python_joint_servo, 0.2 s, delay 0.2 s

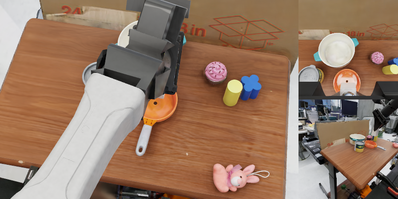R joints -7 121 110 -40 -7 -10, 527 -51 140, 64 5 -77, 10 -100 1, 28. Camera 158 -144 798, 44 12 -89, 27 -96 0
arm.servo_j([-0.123, 2.110, 1.922, -0.695, -0.130, -0.177])
arm.gripper.move(0.028)

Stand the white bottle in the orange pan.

arm.servo_j([-0.116, 2.168, 1.888, -0.632, -0.107, -0.165])
arm.gripper.move(0.022)
